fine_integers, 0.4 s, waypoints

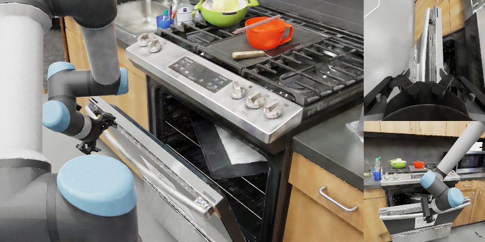R 510 366 -104, 73 -1 -68, 64 -34 69, 85. Camera -404 -338 649, 77 36 -52, 43 -90 0
51041,36573,-10400,20617,14465,8895,8495

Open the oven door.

50547,36054,-10927,20656,14212,8584,8494
